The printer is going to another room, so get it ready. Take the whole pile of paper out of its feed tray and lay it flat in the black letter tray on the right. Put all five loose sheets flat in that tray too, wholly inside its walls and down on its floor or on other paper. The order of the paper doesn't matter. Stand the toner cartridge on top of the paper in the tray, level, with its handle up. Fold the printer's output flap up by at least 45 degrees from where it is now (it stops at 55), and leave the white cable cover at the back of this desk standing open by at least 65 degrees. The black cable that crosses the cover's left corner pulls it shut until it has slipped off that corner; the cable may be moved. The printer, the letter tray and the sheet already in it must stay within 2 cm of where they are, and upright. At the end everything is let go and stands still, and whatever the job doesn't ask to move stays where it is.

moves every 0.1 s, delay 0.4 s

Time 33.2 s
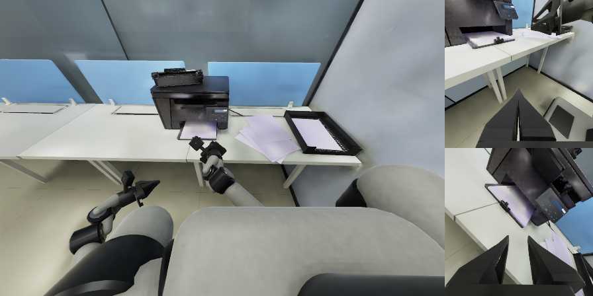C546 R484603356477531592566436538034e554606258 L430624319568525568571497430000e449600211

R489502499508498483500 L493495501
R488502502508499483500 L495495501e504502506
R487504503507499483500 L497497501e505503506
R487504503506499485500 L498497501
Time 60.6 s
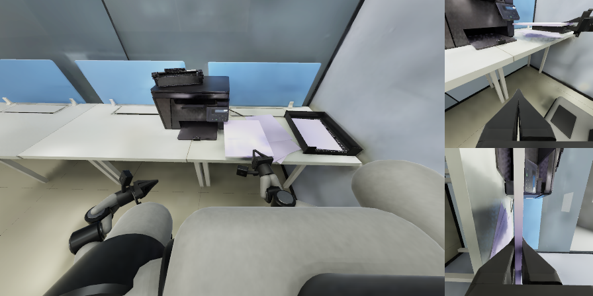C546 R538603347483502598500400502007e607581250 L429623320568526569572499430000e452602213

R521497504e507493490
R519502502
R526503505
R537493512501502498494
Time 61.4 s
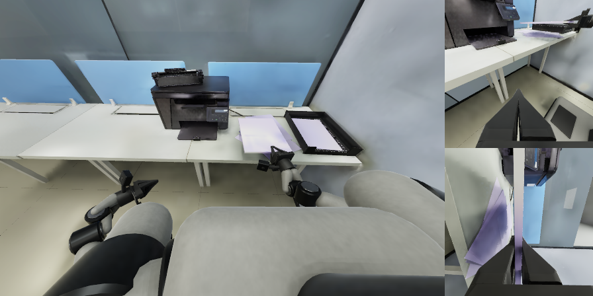C546 R560601353484503599500400503007e616570246 L429623320568526569572499430000e452602213

R522501505
R523505503498502499494
R529503506e501500490
R538496512e500502490
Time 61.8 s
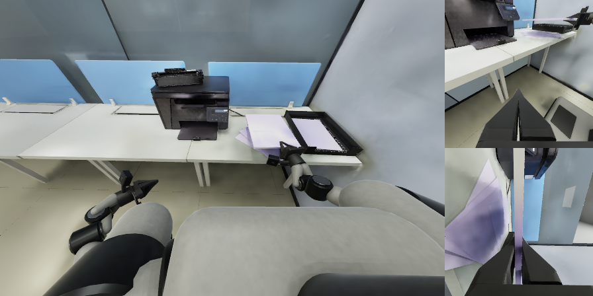C546 R570598356485502599501400502007e618567243 L429623320568526569572499430000e452602213

R524505505
R524509503497502500494
R530504507e494512489
R541500512499503499494e492516489
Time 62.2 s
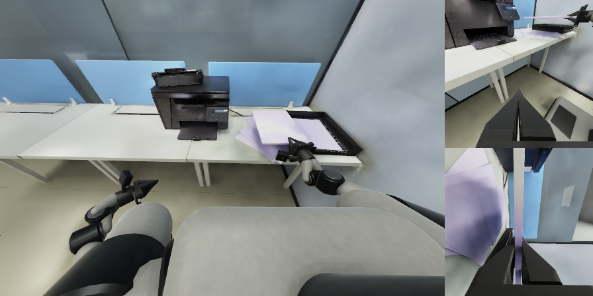C546 R580595360485501599500400501007e619566241 L429623320568526569572499430000e452602213

R527500506500503500494
R525499506
R531495510500501499494e494511498
R543495513500503499494e492514499
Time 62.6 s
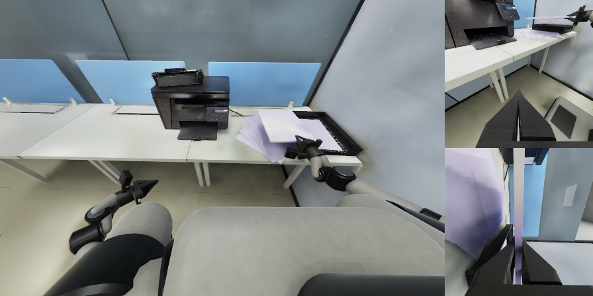C546 R590596363485503599500400503007e619568239 L429623320568526569572499430000e452602213

R528496507500503500494
R526497507
R531498509e495507506
R543498511e494509508
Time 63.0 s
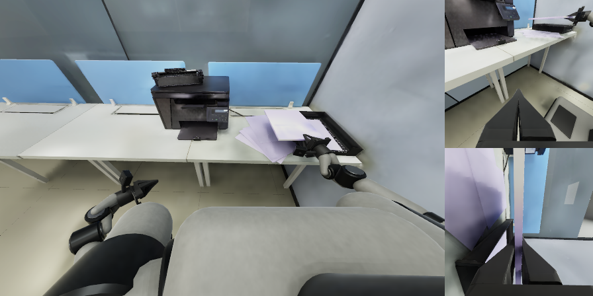C546 R601596366486504599500400504007e617571237 L429623320568526569572499430000e452602213

R526498506
R525498506499501500494
R530501507e496504512
R543502509e495505517
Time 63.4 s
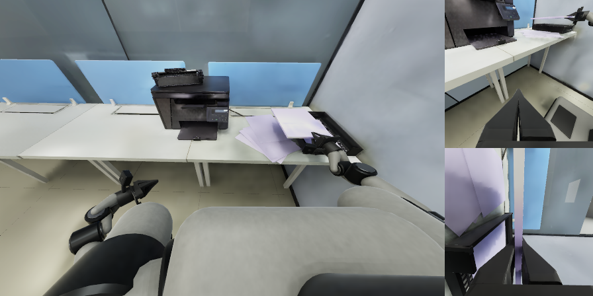C546 R613596369487504599500400504007e615574239 L429623320568526569572499430000e452602213

R527498506
R524497506
R529499507500500501494
R542500509e495499527
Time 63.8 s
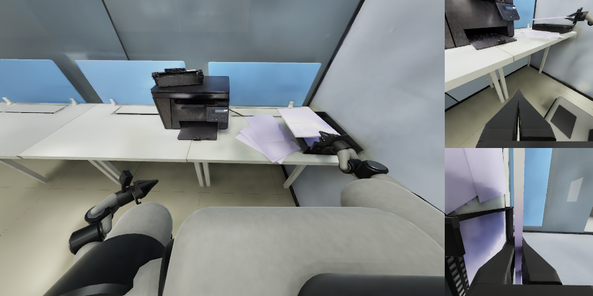C546 R624596372487506599499400506007e614575243 L429623320568526569572499430000e452602213

R526494507e492506518
R523496508500502501494
R527503508
R533503507499502499494
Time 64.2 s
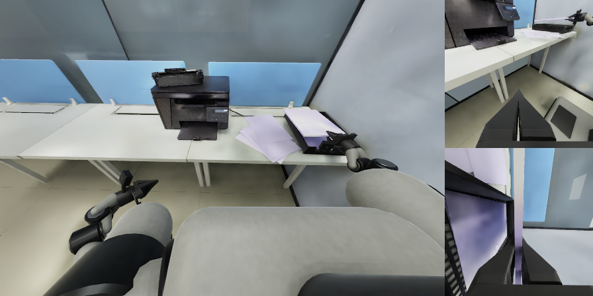C546 R635598374487507599500400507007e614574250 L429623320568526569572499430000e452602213

R517502506498501500494
R503506506497500501494e490501518
R500515503495500501494e489506514
R502515499496502502494
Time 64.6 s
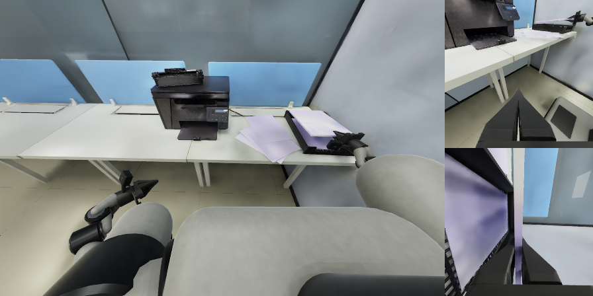C546 R647600376488510599500400510007e612573261 L429623320568526569572499430000e452602213

R501509500498501501494
R503505500499501501494
R504506500498501500494
R500507500
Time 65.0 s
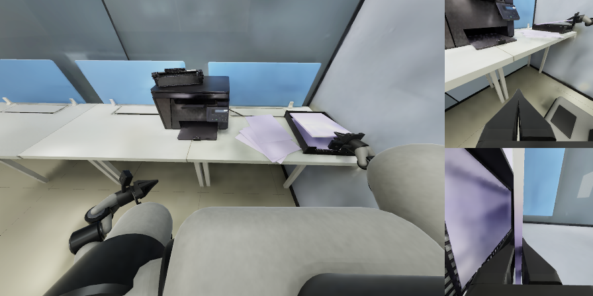C546 R648604378488514598500401514007e609572269 L429623320568526569572499430000e452602213

R500508500498500501494e493501510
R500507500498500501494e492500510
R501506502498501502494
R500503501
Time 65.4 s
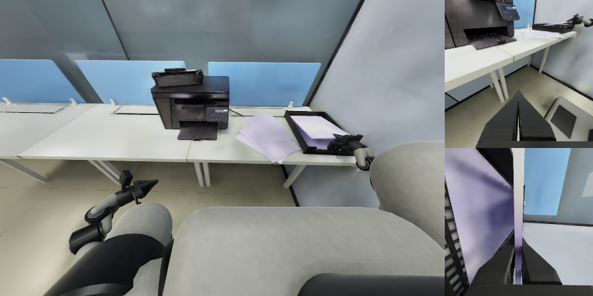C546 R649606378488517598500401517007e608571271 L429623320568526569572499430000e452602213

Re499501499
Re500504496
R501503499
R502505498
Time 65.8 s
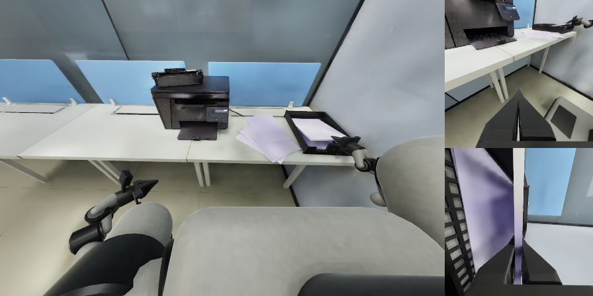C546 R650610378488520597501402520007e606570275 L429623320568526569572499430000e452602213

R502504498
hold
hold
hold
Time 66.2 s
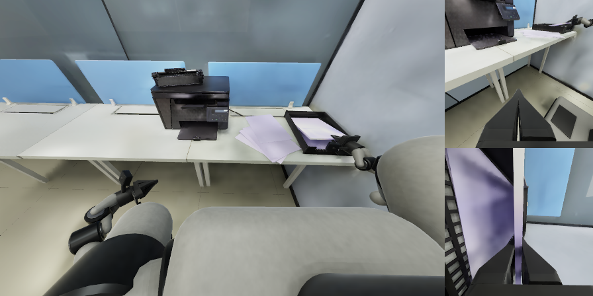C546 R649609378488520597501402520007e606570276 L429623320567526569572499430000e452602213

R500503501495500500520e502512487
R500506502489500500520e503513484
R500514497483500501519e504514481
R503522491480501501506
R505522488480502500500
R504520490480501500500
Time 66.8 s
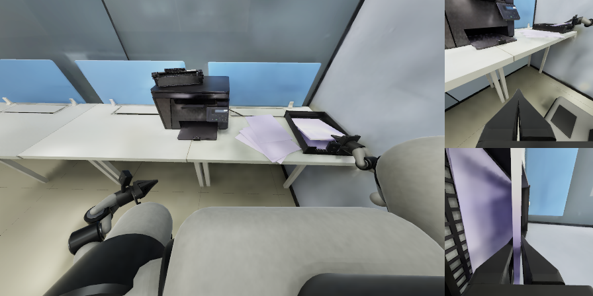C546 R649609379488524596501403524017e606571275 L428623320567526569572499430000e452602213

R504516488483500500500e506498493
R506511486486501500500
R505506482491501500500
R504508477494501500500
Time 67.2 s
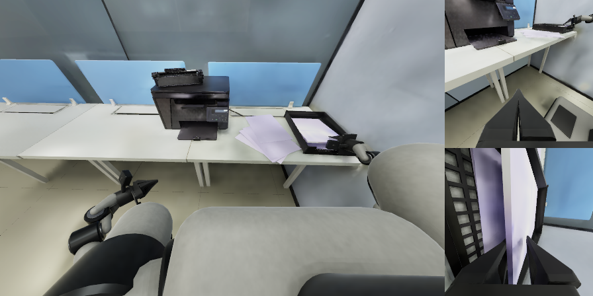C546 R648615377487548587503413548029e607575269 L429623320567526569572499430000e452602213

R504502472495501500500
R500494470495501500500
R497477467496500500500
R494469463497500500500
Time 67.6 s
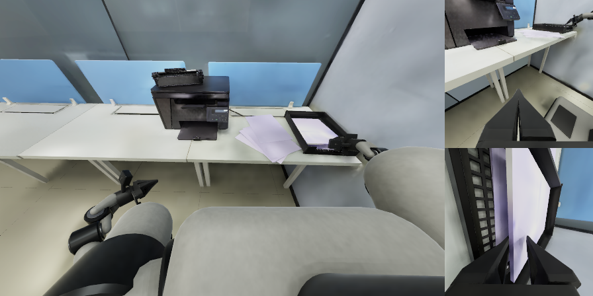C546 R649617373487560579503420560029e609575265 L429623320567526569572499430000e452602213

R489476467497503502500
R483487474496506506500
R475501484495510511500e483521475
R472508491495513513500e480522480
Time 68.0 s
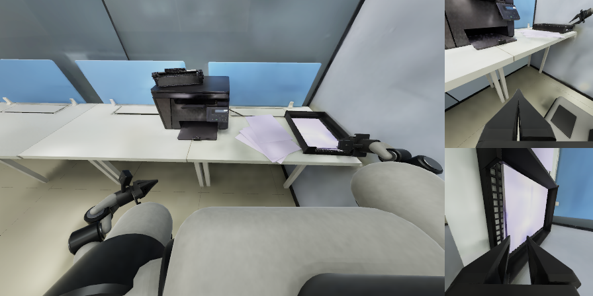C546 R648607362487561578503422562029e609582252 L429623320567526569572499430000e452602213

R470508494496513514500
R471506494497514514500
R472506494497514514500
R471506494497514514500
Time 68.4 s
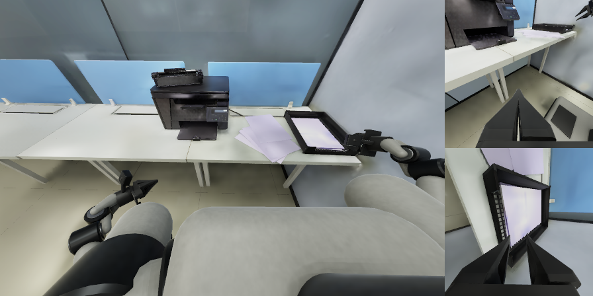C546 R641598355490562578517424563029e604589241 L429623320567526569572499430000e452602213

R470508495496514514500
R470508496496513514500
R472508497497513514500
R473509498497513514500
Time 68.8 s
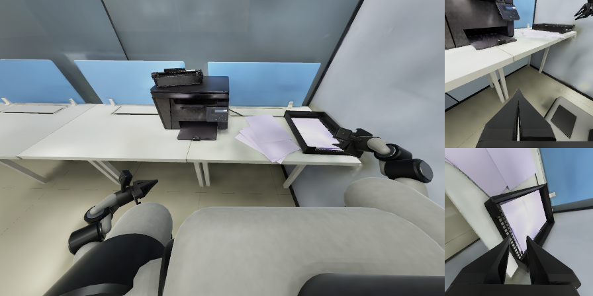C546 R630597355494561579544431557029e595596238 L429623320567526569572499430000e452602213

R473509500497514514506
R474508502498514513506
R475505505499514512500
R476506505499514513500
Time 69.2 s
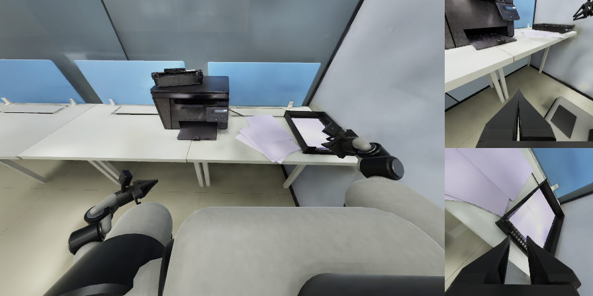C546 R618599354497563578567443548029e588602238 L429623320567526569572499430000e452602213

R477507506499514513500
R478508507499515513500
R478507508499514513500
R479506509499514513500
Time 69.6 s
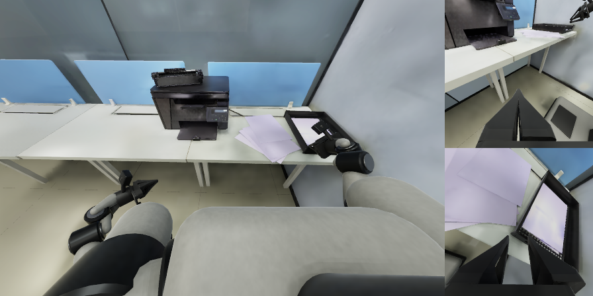C546 R607603356500565576585460535034e582604242 L429623320567526569572499430000e452602213

R488505505499509508500
R490507504499508507500
R490507504499510508500
R483508505498508510500
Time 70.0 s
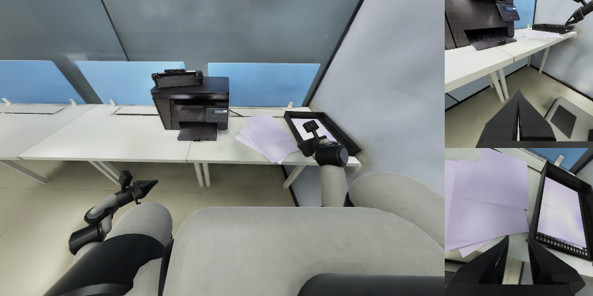C546 R598609360504566575596476516034e576609250 L429625321568526569572499430000e452604215

R492504503499505505500
R494504502499504504500e482500508
R493506502498505505500
R488506503499504506500
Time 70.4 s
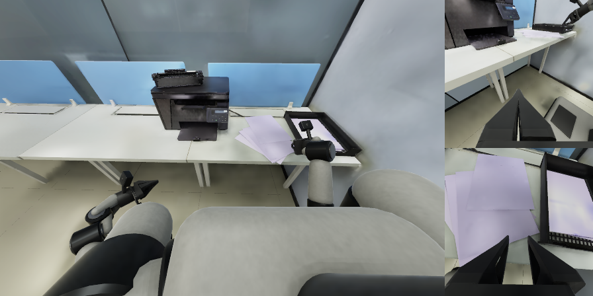C546 R593612362505567574599487504034e568610256 L430626321568526569571499430000e452604215

R491504502499504505500
R494505501499504504500
R493505501499504504500
R493504502499503504500
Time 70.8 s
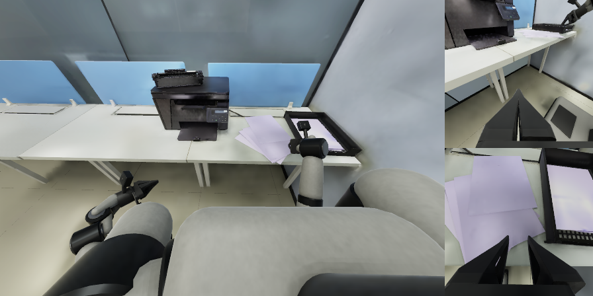C546 R590613364507568573600493497034e562611259 L430626321568526569571499430000e452604215

R496504500499502503500e485498505
R499503499e489499503
R495502500
R496504499
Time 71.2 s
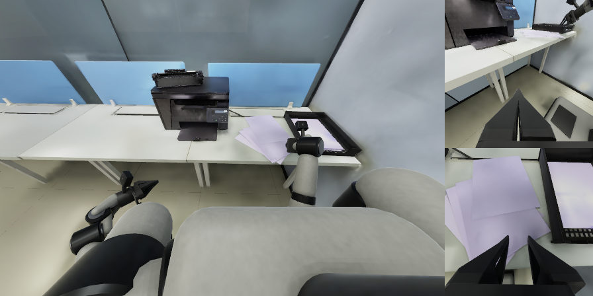C546 R588614365507568573600498492034e557610261 L430626321568526569571499430000e452604215

R496504499
R496504499
R497503499
R499502499
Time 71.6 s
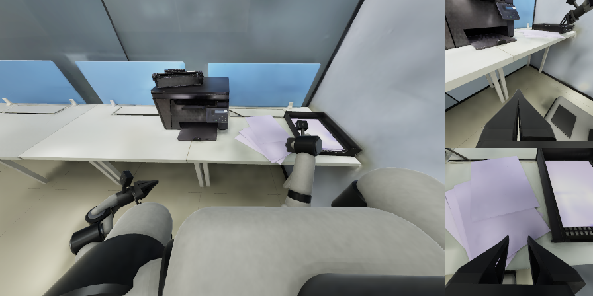C546 R588614365509568573599498490034e554610263 L430626321568526569571499430000e452604215

hold
hold
hold
hold
hold
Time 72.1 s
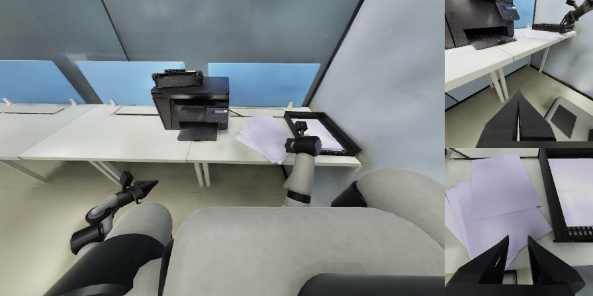C546 R588615365507569572600499491034e554610262 L430626321568526569571499430000e452604215

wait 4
R500491500e502491501 L500491500e500492500
R500484500e502484501 L500484500e500485500
R501478500e501479501 L500479500e500479500
R501477500e501477501 L500477500e500478500
R502477500e501477501 L500477500e500478500
R503477499e501477501 L500478500e500478500
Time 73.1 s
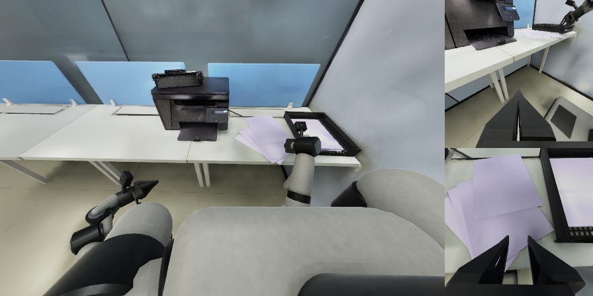C546 R587615365506569573600500491034e554609262 L430626321568526569571499430000e452604215

R503476499e501477501 L500477500e500478500
R502477499e501477501 L500477500e500478500
R503484499e501484501 L500484500e500485500
R503491499e501491501 L500492500e500492500
